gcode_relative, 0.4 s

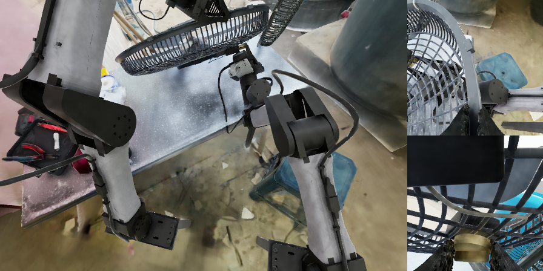R 591 16 141, 86 31 40, 10 -88 47, 30. L 447 58 333, 32 -70 -64, -79 -57 23, 8. Camera 57 -2 557, 42 18 -89, 20 -97 -10

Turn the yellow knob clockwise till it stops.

T1 G91 G1 X0.3 Y0.1 Z0.1 A17.1 B8.1 C17.1 S25.7
T2 G91 G1 X0.6 Y0.1 Z-0.3 A0.3 B0.1 C0.0 S0.0
